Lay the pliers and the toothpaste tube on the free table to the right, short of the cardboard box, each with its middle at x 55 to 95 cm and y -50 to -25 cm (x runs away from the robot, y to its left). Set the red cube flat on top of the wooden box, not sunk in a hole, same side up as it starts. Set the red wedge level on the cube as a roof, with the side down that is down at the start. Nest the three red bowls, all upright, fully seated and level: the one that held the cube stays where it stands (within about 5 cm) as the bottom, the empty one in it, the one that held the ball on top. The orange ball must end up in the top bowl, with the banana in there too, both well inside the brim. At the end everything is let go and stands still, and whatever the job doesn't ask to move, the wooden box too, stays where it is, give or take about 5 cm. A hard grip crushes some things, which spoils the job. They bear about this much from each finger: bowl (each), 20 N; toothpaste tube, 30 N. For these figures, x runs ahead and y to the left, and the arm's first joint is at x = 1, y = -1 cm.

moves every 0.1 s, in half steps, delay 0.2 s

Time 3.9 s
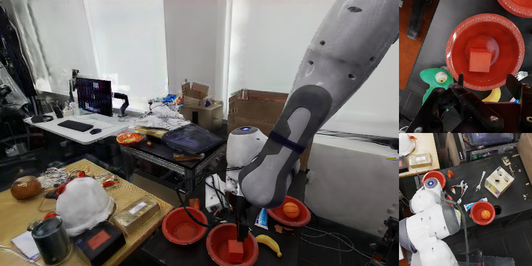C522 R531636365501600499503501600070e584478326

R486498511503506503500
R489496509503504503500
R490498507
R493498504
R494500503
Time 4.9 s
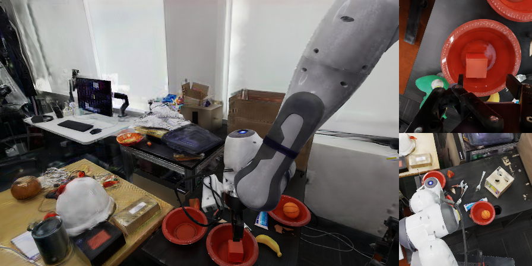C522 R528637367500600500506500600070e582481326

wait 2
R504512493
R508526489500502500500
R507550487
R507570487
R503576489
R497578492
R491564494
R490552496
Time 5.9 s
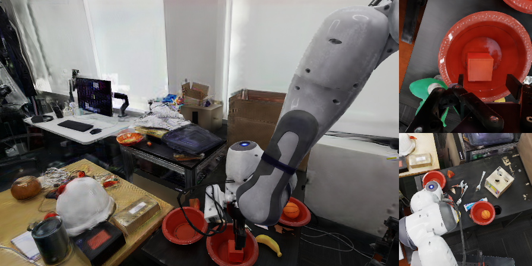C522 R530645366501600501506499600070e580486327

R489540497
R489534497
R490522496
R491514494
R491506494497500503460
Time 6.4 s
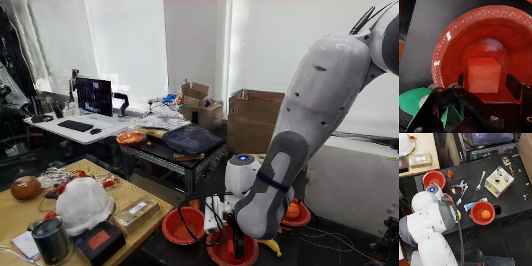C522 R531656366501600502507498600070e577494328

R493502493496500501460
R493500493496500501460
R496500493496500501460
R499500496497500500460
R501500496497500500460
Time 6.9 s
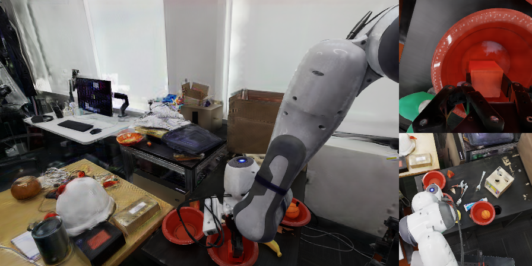C522 R529657366500600502507498600048e576496328

R501500496497500500460
R501500496497500500460
R503500497
R504500496
R504500496
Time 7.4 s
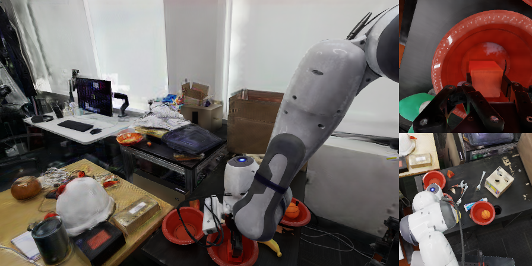C522 R529657366500600501508499600047e577496329

R504500496
R504500496
R504500496
R504500496
R504500496
R504500496
R504500496
R504500496
R504500496
R504488496
R504474496
R506438500499496499490
R507404504499494499490
R523378531500480497490
R540366556499470496490
R565372597500452494490
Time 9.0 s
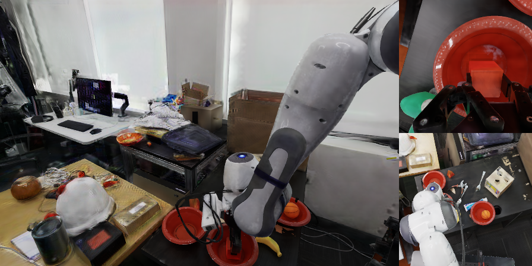C522 R528652367498600501506500600047e578493330

R583386626500438494490
R595402646500430494490
R598414652500424494490
R592426649499422496490
R582432648499422496490
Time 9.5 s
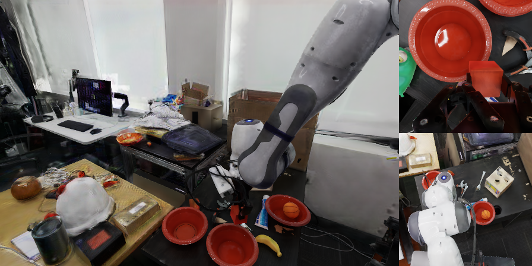C522 R536634388498600501474499596047e589480337

R574438651499422496490
R569444652499420496490
R568448656499420496490
R568454659499420496490
R567460661500422494490
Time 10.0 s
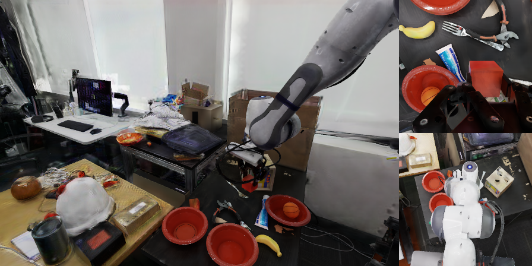C522 R552623418498600500432498573047e604478351

R565470659500424494490
R561476658500426494490
R558480658500426494490
R551494642501434496490
R544508627501444496490
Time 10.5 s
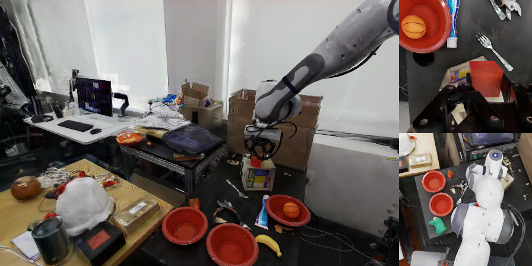C522 R566614448498600499406498533047e616483361

R528534589500460494490
R512552559500472494490
R499552533501484493490
R496546518501490493490
R497532511501494493490
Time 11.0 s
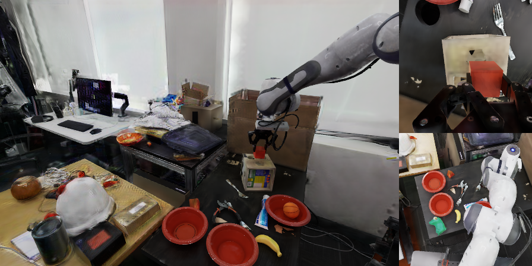C522 R574615465496600499400496507047e621494369

R500522511501494493490
R502510510503496491490
R503504508503496491490
R501500507503496491490
R503500506503496491490
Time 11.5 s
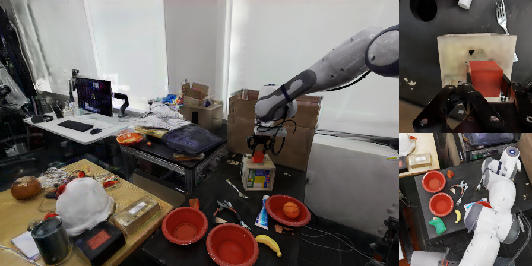C522 R573622467496600498400496504047e621501371

R501500504501496490490
R503502503501496490490
R503502503501498493490
hold
R506500503
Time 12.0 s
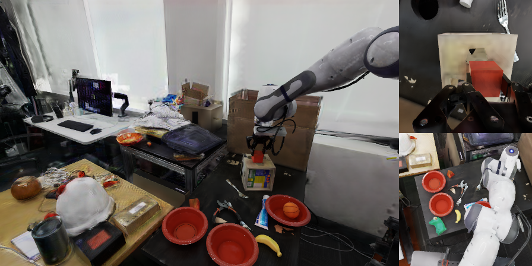C522 R572622467498600499400498502047e620502371

R507500501
R504498501
hold
hold
hold
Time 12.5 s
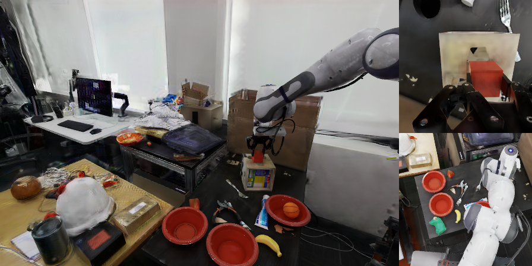C522 R573622468499600499400499502047e620503371

hold
hold
hold
R501496499500500500517
R501494499500500500517
R501476499500500500517
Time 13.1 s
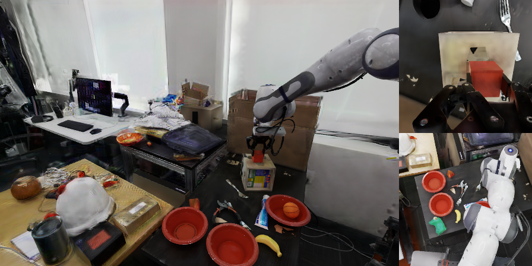C522 R573622468500600500400500503047e619503371

R501458499500500500512
R497436492500496500500
R494420483501494499500
R475436454507484499476
R461460425510476498476
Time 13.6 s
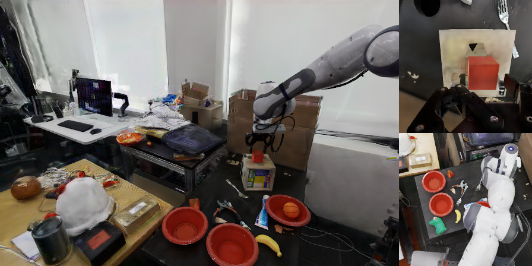C522 R572618469499600501400499502064e619500370

R435490389520462497479
R418512364528450497488
R409520344532444495500
R411520334534444494500
R419512340534446491500
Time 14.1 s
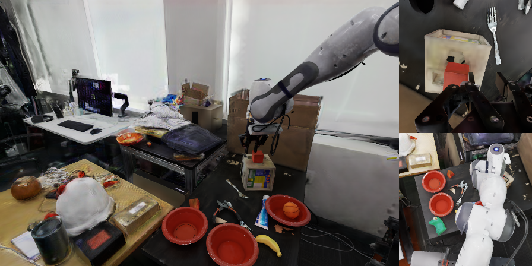C522 R559614458501599512401503483040e614490363

R425506348532450490500
R432502361530454490500
R435502372527456490500
R438504380524460490500
R439506387523460488500
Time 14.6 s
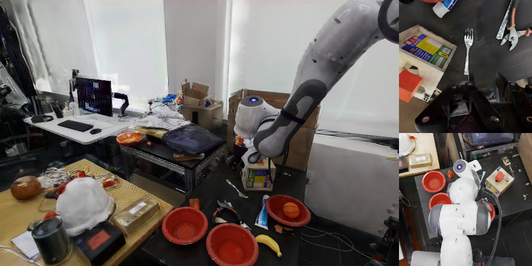C522 R542620434502595531412516455040e598483350

R437512390523462488500
R432520392524462487500
R428530390524460484500
R424538386524458481500
R418546381525456477500
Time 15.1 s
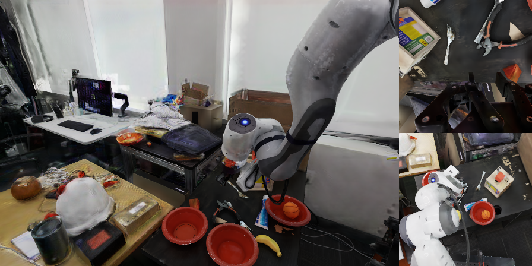C522 R528620414501588548428534439040e582483328

R412550378529456473500
R408556379534456469500
R403560379538456464500
R401568381538458461500
R400574385538458459500
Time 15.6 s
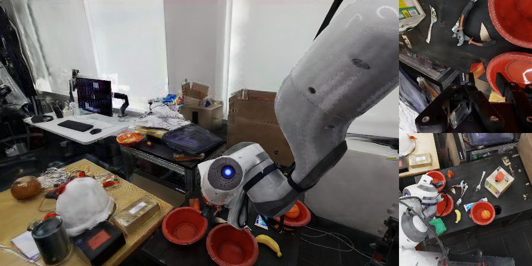C522 R509626387499577564456558431040e570494300

R407582395533462457500
R413590406529464456500
R434592441522472463500
R452592472515480470500
R473586505507488479500
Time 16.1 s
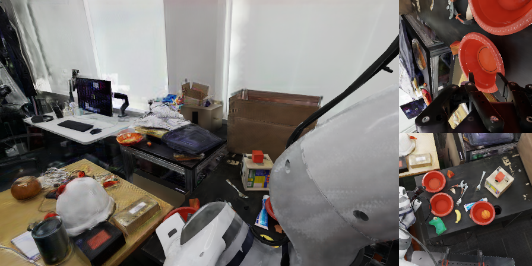C522 R490635364498558581487580442040e567511283

R487578521500494483500
R499562521496498487500
R504548516491500489500
R510536507490502490500
R513530498491502492500
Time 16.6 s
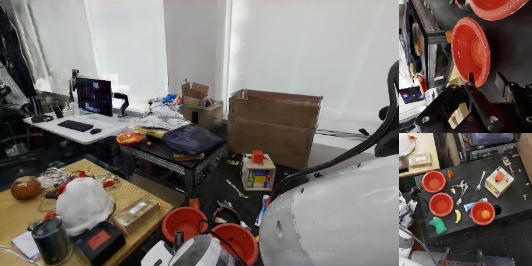C522 R484644363496551586498586449040e567526283

R517528497491504492500
R520530497491504492500
R517526500491502492500
R511518503494502494500
R504510501
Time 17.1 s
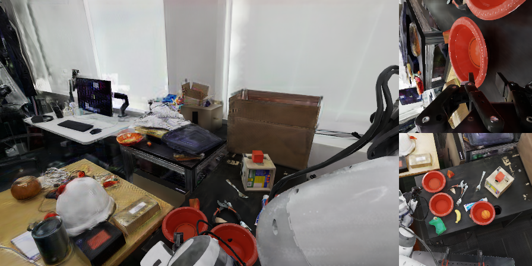C522 R484647363497553585500585447040e567528285

hold
hold
hold
hold
hold
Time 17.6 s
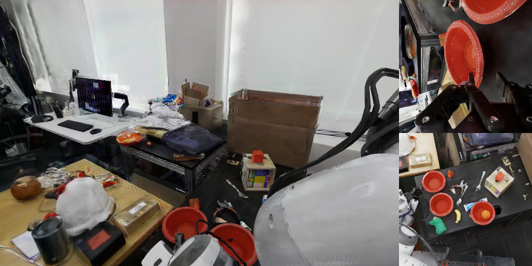C522 R485649364499555584501584445040e567528287

hold
R510504515
R517508528
R516520547
R511528561
R502530561500498503487
R492530554500496503487
R485528544500494503490
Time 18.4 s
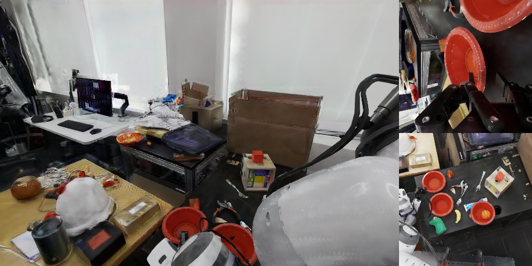C522 R488651369502554584501584446038e567530289

R481524537499492504500e505528541
R479518524499492504500e503520531
R482512516497492503500
R485506507497494503500
R486504500497494503500
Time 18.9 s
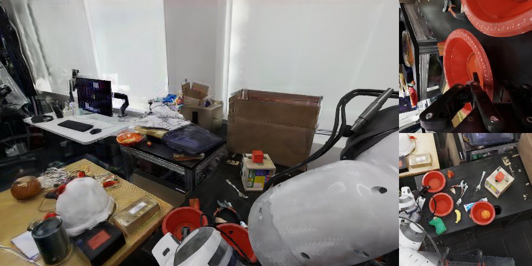C522 R489655376502554584501584446027e567535295

R487504499499494501489
R489504500499494501489
R493504501499494501491
R494504503
R497504503
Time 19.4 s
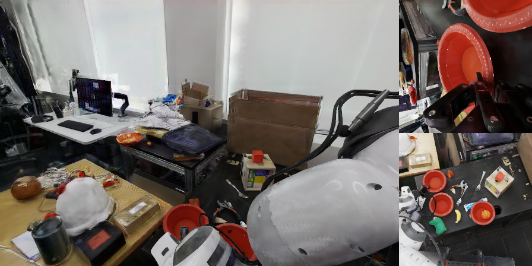C522 R487655376501554584501584446016e567536296

hold
hold
hold
hold
hold
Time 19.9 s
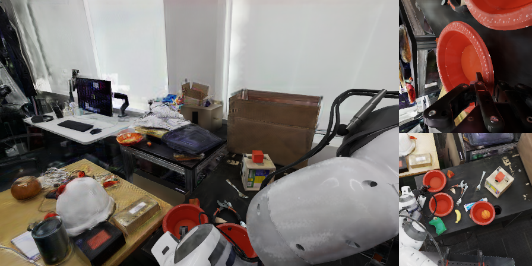C522 R487656377499555584502584445015e567536297

hold
hold
hold
hold
R501486499
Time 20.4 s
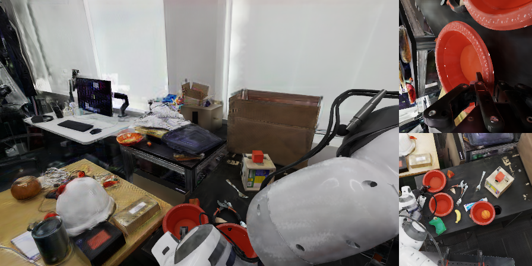C522 R487656377499555584502584445015e567536297

R501474499
R501452499497500500500
R503432500494502500500
R506410500492502500500
R511398500490502499500
R517408497490502496500
R524422496490500493500
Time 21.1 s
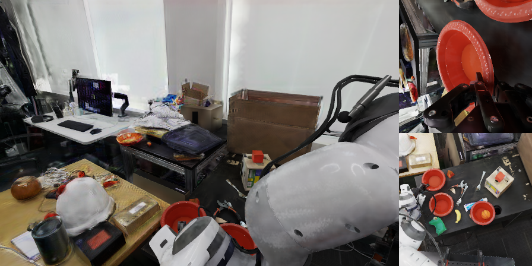C522 R484650377497557582500582443015e567531297

R527446493494500492500
R527466493496500490500
R524480490497500492500
R520486491497498492500
R517486491499498493500
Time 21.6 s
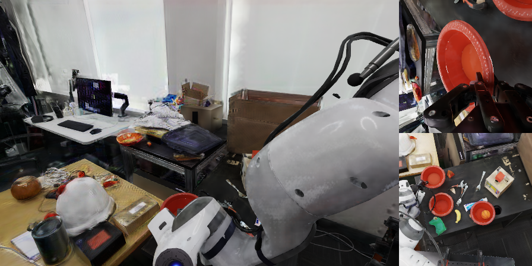C522 R484640378497559580498580441015e566520296

R514484494499498493500
R510484496
R507486499
R506492500
R503498500
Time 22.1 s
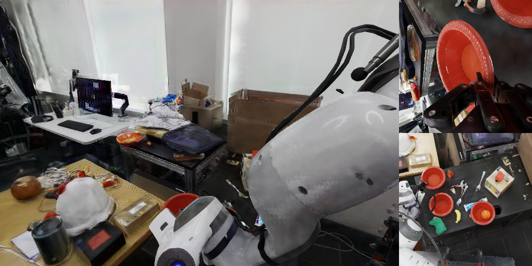C522 R486639377498560580501580440015e566518295

hold
hold
R499504501
R496502501
R496502501
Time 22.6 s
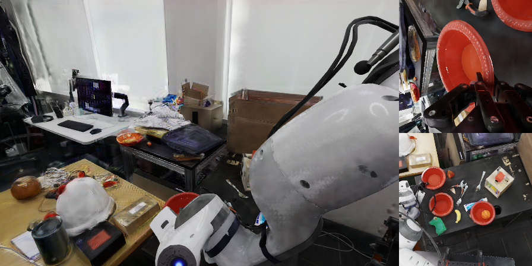C522 R487638376499560580502580440015e566516295

R496502501
R496502501
R496502501
R496502501
R496502501
R496502501
R497502503
R499504501
R499504501
R499504501
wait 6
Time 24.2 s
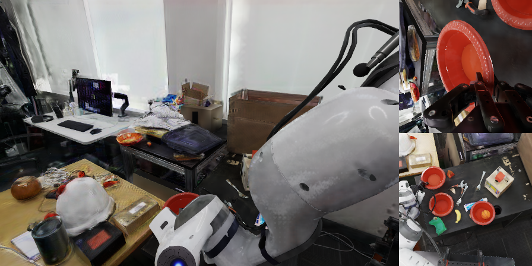C522 R487639377499560580502580440015e566516295

R513492493496508501500
R525486486494516503500
R553478468490532502500
R580468452487548502500
R610458431486564500500
R628452415487576499500
R635450411491578497500
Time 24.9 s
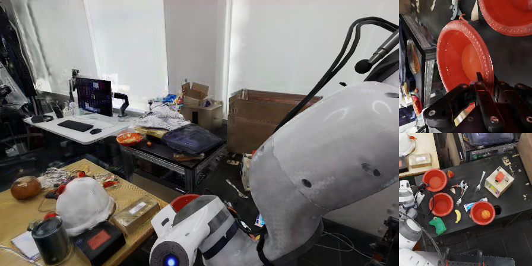C522 R492638374509563577491578438015e566514294

R632452411496574496500
R614464424499562496500
R597478435500550497500
R567506454494534503500
R546530467487522507500
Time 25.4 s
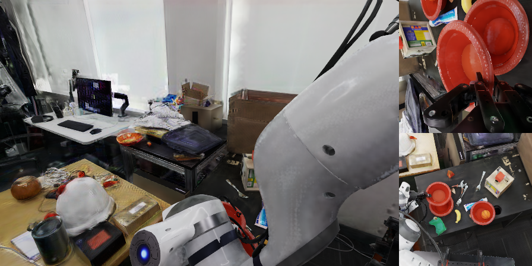C522 R510634362540566564465575444015e567506293

R532544476483512509500
R518554481480508514500
R514550486483506511500
R511544486487506510500
R510536484492504506500
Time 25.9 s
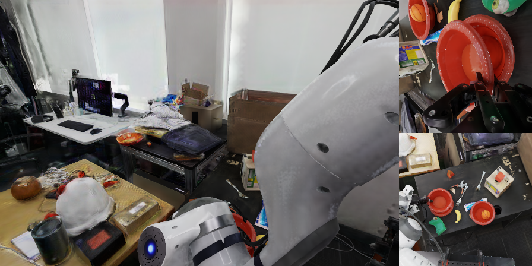C522 R516640359543572555456570443015e567506295

R507532484494504503500
R505522483
R503514486
R498508487
R498506490
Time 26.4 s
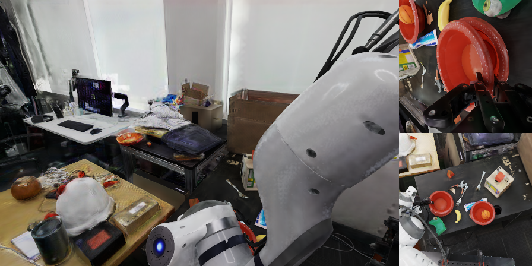C522 R517646358542574552454567441015e567508297

R500504492
R501500496
hold
hold
R500496500
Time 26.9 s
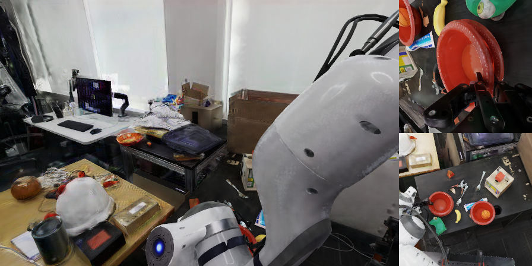C522 R517647357542576550453566441015e567509298

R500496500
R500496500
R501496501
R501496501
R501496501
R503496500
R501496499
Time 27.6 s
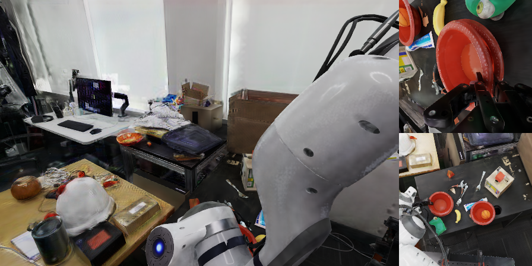C522 R517648357542576551453566441015e567509298

R501496499
R501496499
R503496500
R503498500
R504498499
R504498499
R504498499
R504498499
R504498499
R503498500500500500514
R503498500500500500514
R501500501500500500511
R500500500
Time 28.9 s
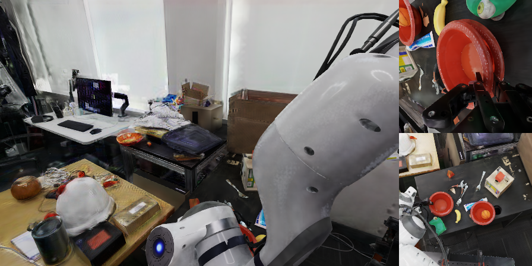C522 R517647357542575551453566441022e567508298

hold
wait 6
R491498492
R484494482
R473490468
R464486459
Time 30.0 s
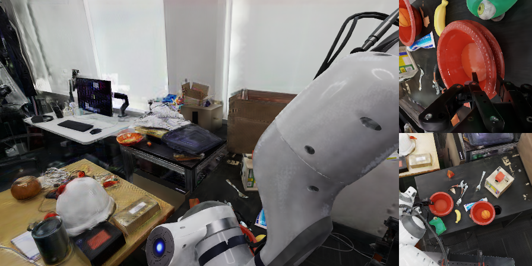C522 R517647356542576550453565441030e567508298

R457466452
R454450450
R457432452
R461422454
R474440486503514514538
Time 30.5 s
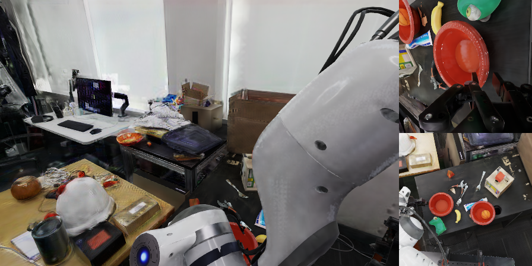C522 R511642349541576551453565441030e567506296

R486462517506526528538
R499486552506544545535
R504504576506554562527
R502512592504566574518
R504514599502574578509
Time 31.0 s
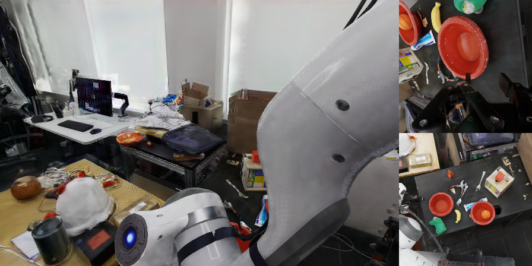C522 R505632350535579550436560451054e568499295

R501510599498580579500
R497508600495582579500
R493506599491584578500
R491506601488586575500
R490504602484588574500
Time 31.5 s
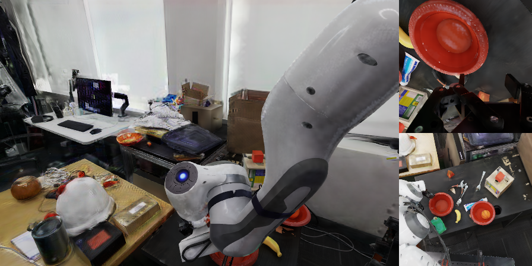C522 R505636369515591538402519492067e570495304

R487504602480588572500
R485506601474590570500
R486506603470590568500
R483506606465590564500
R480504612461590563500
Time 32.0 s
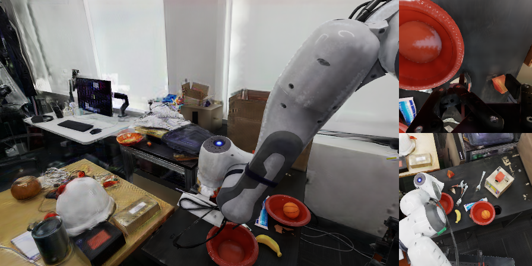C522 R505638386493596527411482542067e573495319

R477506618455590560500
R476512622454590558500
R476526622451586553500
R476542616450584549500
R473562596454570539500
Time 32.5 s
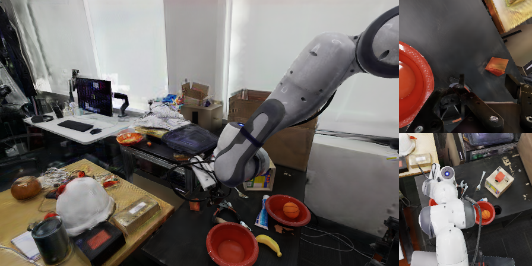C522 R504636406465593511463476590067e587499347

R470576580458556532500
R467578554471538522500
R468574536483526514500
R475560523492516509500
R482546513494510506500
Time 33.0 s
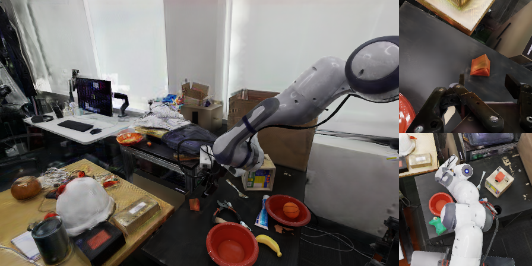C522 R501640420450587504500495600067e598511360

R490534513494508503500
R496528510496506501500
R499526510497506500500
R501528507
R501526507
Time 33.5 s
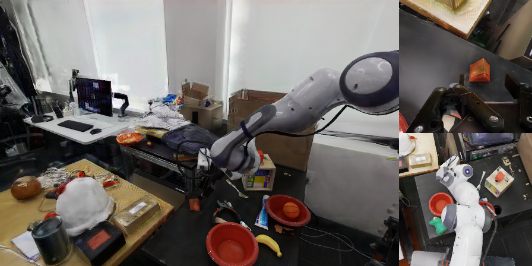C522 R498644422447585504505499600067e597519360

R504520507
R503510508
R501502507
R501496504
R501494501
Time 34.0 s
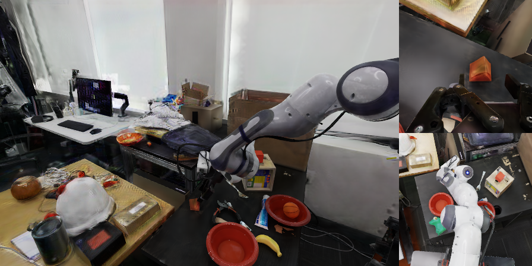C522 R498648422447585504508500600067e596522359

R503496497
R504498496
R504498496
R504498496
R504498496
R504498496
R504498496
R504498496
R503498497
R503496500
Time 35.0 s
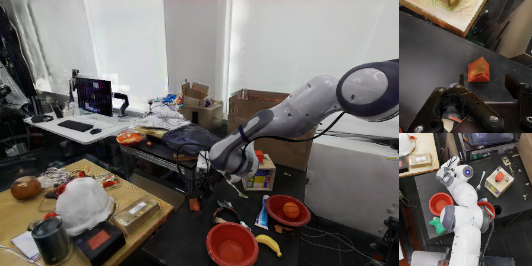C522 R498648423447585504507500600067e596523359

R503494500
R503496500
hold
hold
hold
